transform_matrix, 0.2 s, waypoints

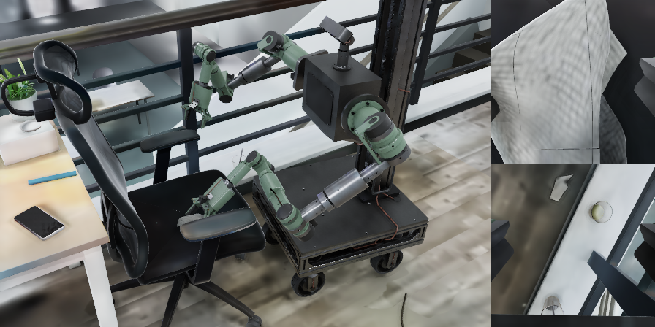R 410 -464 583, 27 -1 -96, 59 -79 17, 75. L 571 94 497, 76 8 -65, 11 -99 0, 74. Camera 854 1477 1718, -28 -78 -56, -94 34 0
right matrix: 0.760 0.593 0.266 0.410 0.616 -0.787 -0.006 -0.464 0.206 0.169 -0.964 0.583; gripper: 0.075
left matrix: 0.645 0.105 0.757 0.571 0.065 -0.994 0.083 0.094 0.761 -0.004 -0.648 0.497; gripper: 0.074

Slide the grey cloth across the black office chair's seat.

right matrix: 0.760 0.592 0.267 0.409 0.616 -0.788 -0.005 -0.464 0.207 0.168 -0.964 0.583
left matrix: 0.645 0.105 0.757 0.571 0.068 -0.995 0.079 0.094 0.761 0.001 -0.649 0.488; gripper: 0.075
